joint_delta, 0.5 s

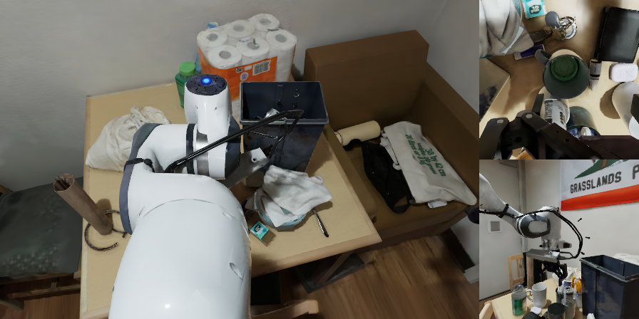R joints 68 9 -73 -121 11 123 -37, 550 -31 230, 0 1 -100, -41 91 1, 88. Camera 149 0 919, 56 -13 -82, -23 -97 0

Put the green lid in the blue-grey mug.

done
